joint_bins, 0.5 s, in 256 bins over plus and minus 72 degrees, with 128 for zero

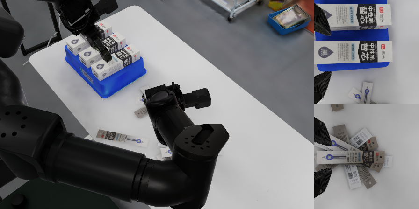R joints -96 -60 119 -122 -156 -13 -67, 402 -247 105, 17 -12 -98, -55 -84 0, 45. L joints -73 54 -77 -108 145 41 76, 439 170 159, 25 -3 -97, -10 -100 0, 70. Camera -43 -610 1064, 42 43 -80, 72 -69 1

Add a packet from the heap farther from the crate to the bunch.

133 126 129 139 127 139 144 125 128 128 128 128 128 128 128 188
